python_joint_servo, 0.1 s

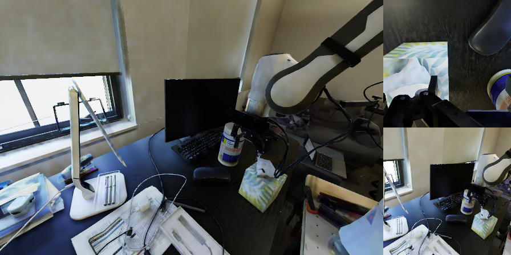R joints -17 -10 11 -158 4 148 97, 386 -48 185, 0 0 -100, 96 -26 0, 85. Camera 296 463 515, 51 -73 -45, -79 -60 8
arm.servo_j([-0.298, -0.173, 0.188, -2.757, 0.064, 2.592, 1.691])
arm.gripper.move(0.085)

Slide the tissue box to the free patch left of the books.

arm.servo_j([-0.258, -0.236, 0.228, -2.822, 0.107, 2.594, 1.712])
arm.gripper.move(0.052)
